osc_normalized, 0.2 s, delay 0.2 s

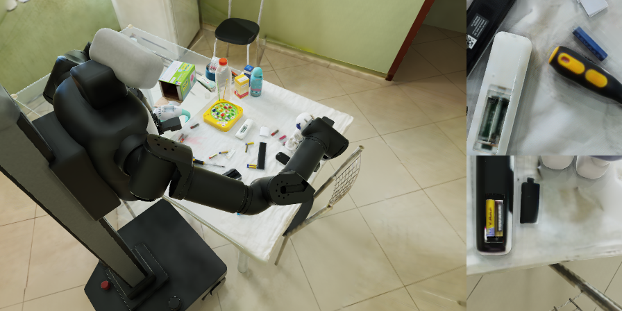R 573 -329 106, 31 6 -95, 12 -99 -2, 46. L 172 118 61, 12 -10 -99, -42 -91 4, 46. Camera -128 -625 1090, 42 44 -80, 73 -68 1

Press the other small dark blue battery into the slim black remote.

[0.000, 0.000, 0.000, 0.000, 0.000, 0.000, -0.02, 0.030, -0.004, 0.022, -0.018, 0.000, 0.114, -0.01]
